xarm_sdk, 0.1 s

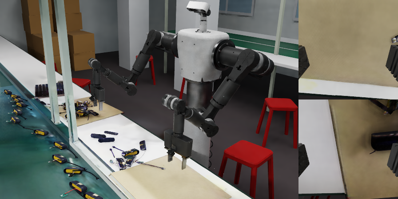R 488 -441 88, 1 0 -100, -2 -100 0, 80. L 492 396 81, 1 -1 -100, 12 -99 1, 80. Camera 1337 1414 872, -53 -78 -34, -83 56 0
right.set_servo_cartesian([488.4, -441.1, 88.2, 179.8, -0.8, -1.2])
right.set_gripper_position(849)
left.set_servo_cartesian([492.2, 396.1, 81.3, 179.3, -0.7, 6.9])
left.set_gripper_position(850)

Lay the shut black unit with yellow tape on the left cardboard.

right.set_servo_cartesian([488.4, -443.9, 88.2, 179.7, -0.8, -1.3])
left.set_servo_cartesian([505.8, 369.7, 83.8, 178.8, -1.2, 9.9])
